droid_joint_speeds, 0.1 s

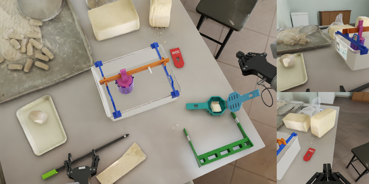R joints -28 34 41 -117 31 39 33, 423 -410 200, 88 20 -43, 22 -98 0, 0. L joints 45 14 8 -118 -4 -1 -1, 341 162 49, 92 -23 -31, -24 -97 0, 70. Camera 181 27 968, 30 -12 -94, -38 -93 0

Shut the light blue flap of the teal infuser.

[-0.31, 0.25, 0.31, 0.35, 0.00, -0.27, 0.56, 1.00, 0.00, 0.00, 0.00, 0.00, 0.00, 0.00, 0.00, 0.00]
